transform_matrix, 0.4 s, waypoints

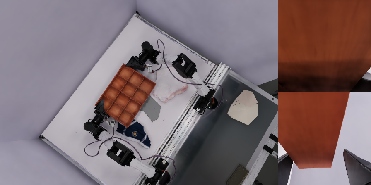R 557 -158 114, 7 100 0, 0 0 100, 82. L 555 126 100, 2 -100 0, -3 0 -100, 54. Camera 263 128 1394, 10 -15 -98, -82 -57 0
right matrix: -0.997 -0.005 0.074 0.557 0.074 0.004 0.997 -0.158 -0.005 1.000 -0.004 0.114; gripper: 0.082
left matrix: -0.999 -0.029 0.019 0.555 -0.019 0.001 -1.000 0.126 0.029 -1.000 -0.002 0.100; gripper: 0.054

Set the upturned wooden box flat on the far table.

right matrix: -0.997 0.011 0.076 0.556 0.076 0.002 0.997 -0.159 0.010 1.000 -0.003 0.108; gripper: 0.083
left matrix: -0.999 -0.030 0.019 0.555 -0.019 0.001 -1.000 0.126 0.030 -1.000 -0.002 0.100; gripper: 0.013
